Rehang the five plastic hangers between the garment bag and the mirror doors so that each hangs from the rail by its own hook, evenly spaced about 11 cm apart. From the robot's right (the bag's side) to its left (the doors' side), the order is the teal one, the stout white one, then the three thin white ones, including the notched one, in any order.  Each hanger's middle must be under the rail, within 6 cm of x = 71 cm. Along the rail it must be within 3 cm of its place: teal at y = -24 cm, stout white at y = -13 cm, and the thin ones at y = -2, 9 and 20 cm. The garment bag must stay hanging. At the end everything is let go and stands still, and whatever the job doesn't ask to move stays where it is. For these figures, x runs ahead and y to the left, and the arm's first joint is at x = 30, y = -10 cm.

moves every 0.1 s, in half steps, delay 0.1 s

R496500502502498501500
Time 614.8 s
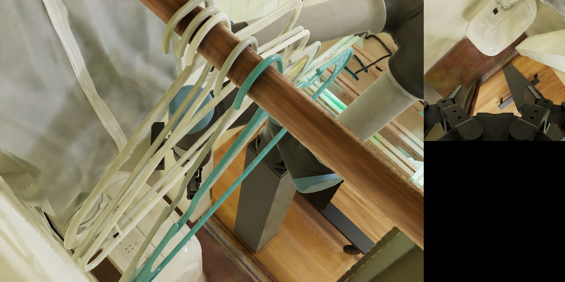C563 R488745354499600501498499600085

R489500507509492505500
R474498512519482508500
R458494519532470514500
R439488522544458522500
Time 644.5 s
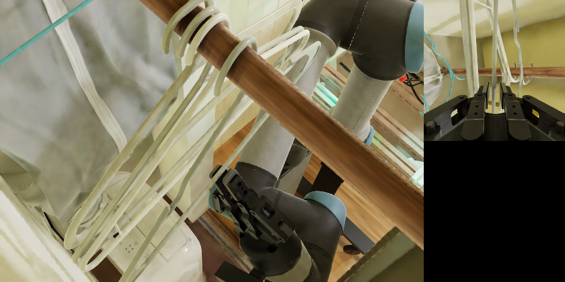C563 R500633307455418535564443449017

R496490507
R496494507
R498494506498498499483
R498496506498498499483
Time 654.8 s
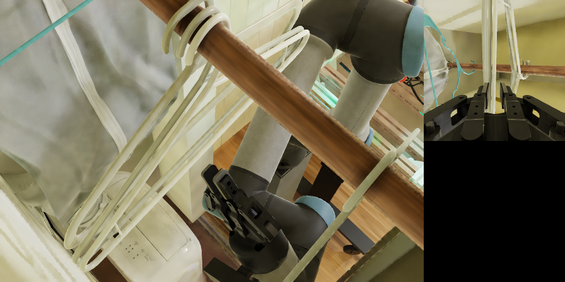C563 R498640310457418538561443446017

hold
hold
hold
hold
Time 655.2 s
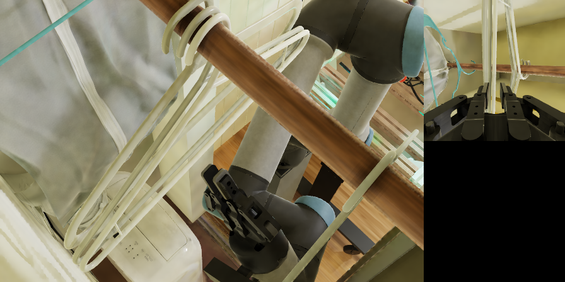C563 R498640310457418538561443446017

hold
hold
hold
hold
hold
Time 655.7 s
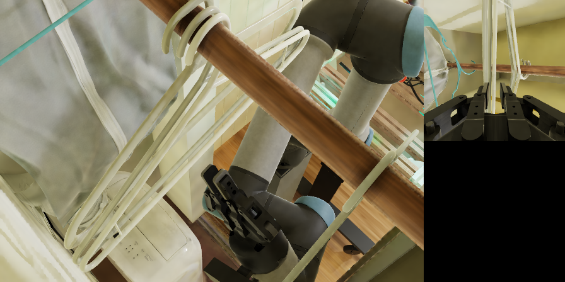C563 R498640310457418538561443446017

hold
hold
hold
hold
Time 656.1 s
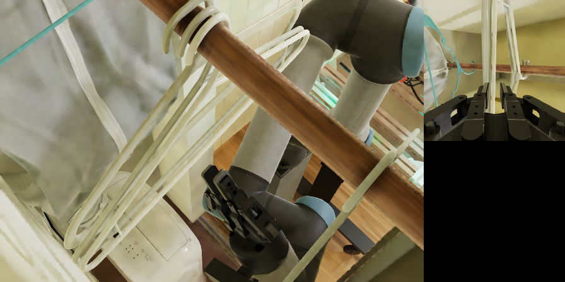C563 R498640310457418538561443446017

hold
hold
hold
hold
hold
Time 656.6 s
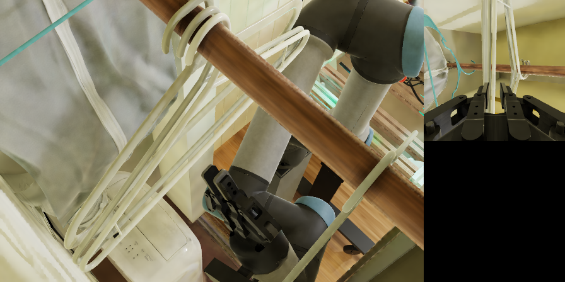C563 R498640310457418538561443446017

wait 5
R499494502492500491500
R499486502481500482500
R497480503474498472500
R496474505469498466500
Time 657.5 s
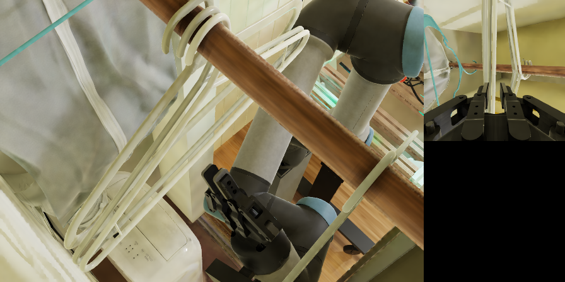C563 R498639310454421540559439447017

R493474505469498466500
R492474506473498467500
R488476508481498476500
R487478510487498484500
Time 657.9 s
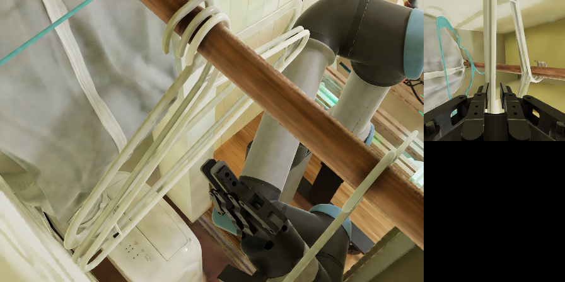C563 R497636311444433549550426456017

R485480511492498491500
R485482511
R485482511
R487482512
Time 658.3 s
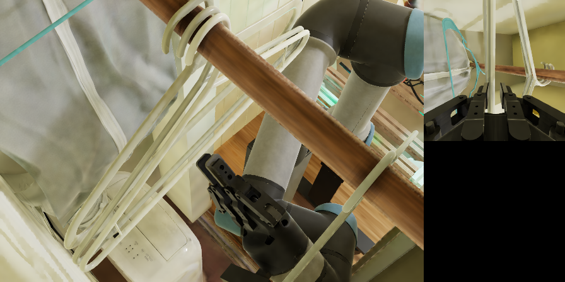C563 R496634312440438551547421460017

R487482512
R487482512
R490486512
R492490509
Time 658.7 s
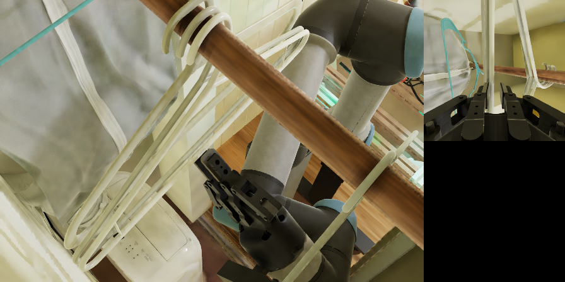C563 R495632313440438551547421460017

R495494509
R496496507
R496498507500502500482
R495500506500502500482
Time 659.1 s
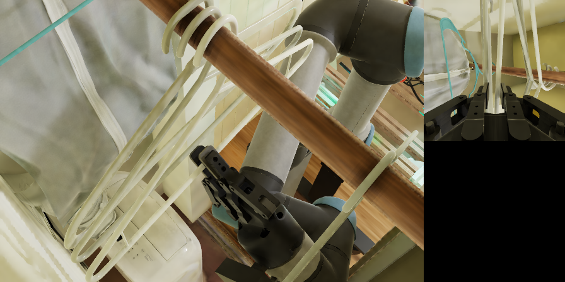C563 R494631313440439551547421460017

R495500506500502500482
R496500505
R499500502500500500494
R503500500500500500493
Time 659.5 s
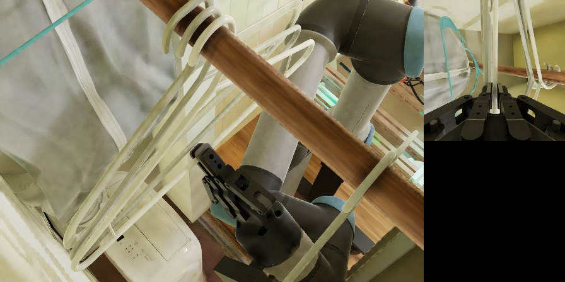C563 R494631314440439552546421460007

R504500498500500500493
R505498497
R505498497
R510496495
R511494493
R511496493
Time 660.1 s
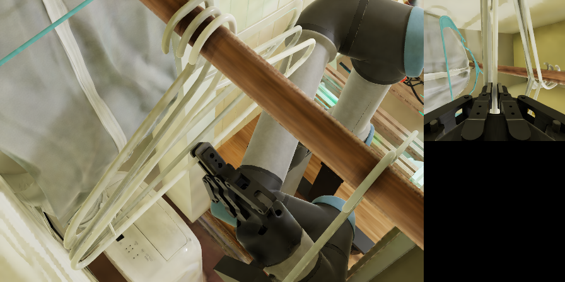C563 R494630314441439552546421460007

R508496494
R507498495
R505500494
R505500494
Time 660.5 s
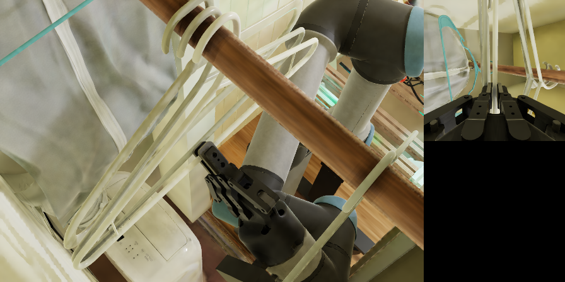C563 R495630314441439552546421460007

R504500495
R504500495
R503500497
hold
hold
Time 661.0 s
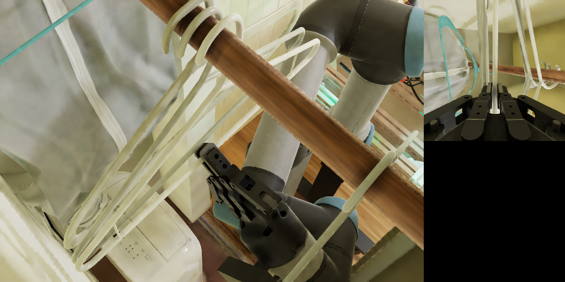C563 R495630314441439552546421460007

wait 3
R514502483500504500493
R542506454500514500493
R559512440498518499493
R552512447498516499493
R539510463498512499493
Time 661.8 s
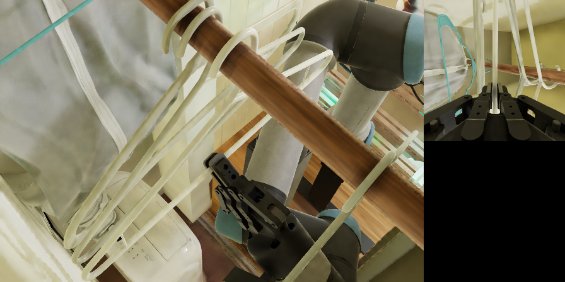C563 R499630309443439554545421458007

R522508480498506499493
R512504489
R505502494
hold
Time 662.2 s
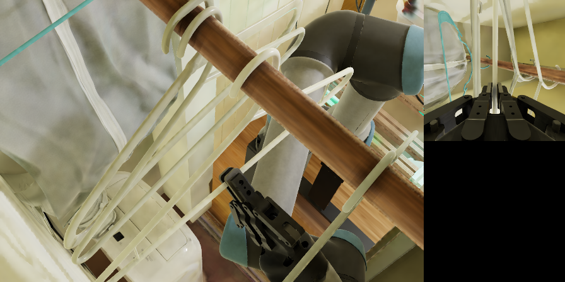C563 R503631306444439557543421457007

hold
hold
hold
hold
R499500502502500501514
